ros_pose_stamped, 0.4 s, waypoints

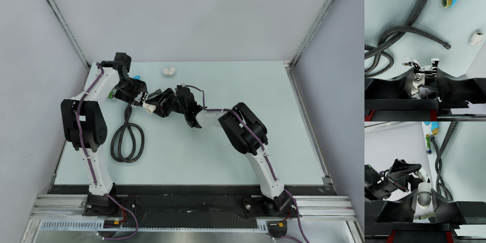R 409 175 107, 44 87 -23, -21 -14 -97, 38. L 447 217 103, 26 -9 -96, 88 -39 28, 58. Camera -124 11 853, 51 2 -86, 1 -100 -2
right_pose: {position: {x: 0.4092, y: 0.1755, z: 0.1074}, orientation: {x: -0.748, y: 0.230, z: -0.108, w: 0.613}}
right_gripper: {position: 0.0376}
left_pose: {position: {x: 0.4471, y: 0.2172, z: 0.1032}, orientation: {x: 0.830, y: 0.540, z: 0.085, w: 0.111}}
left_gripper: {position: 0.0575}

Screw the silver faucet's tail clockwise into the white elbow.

right_pose: {position: {x: 0.4093, y: 0.1764, z: 0.1094}, orientation: {x: -0.745, y: 0.231, z: -0.108, w: 0.617}}
right_gripper: {position: 0.0000}
left_pose: {position: {x: 0.4391, y: 0.2091, z: 0.1112}, orientation: {x: 0.816, y: 0.542, z: 0.104, w: 0.172}}
left_gripper: {position: 0.0167}
